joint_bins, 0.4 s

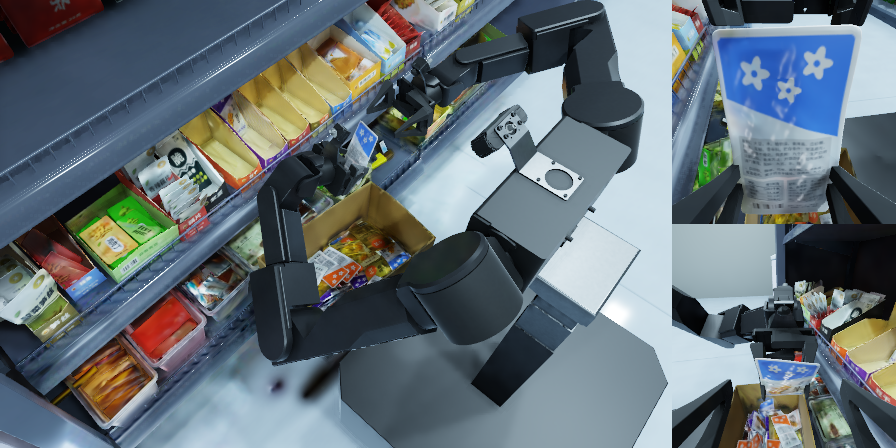R joints -70 60 87 -113 -71 26 -7, 360 -83 689, 18 98 -6, 98 -18 -1, 83. L joints 39 -22 -36 93 74 -55 -64, 372 -9 610, -14 -90 -42, -99 15 0, 57. Camera -86 559 1455, 38 -42 -83, -74 -67 0

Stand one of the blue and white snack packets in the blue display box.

131 124 128 117 121 103 134 214 128 128 128 127 129 127 129 136
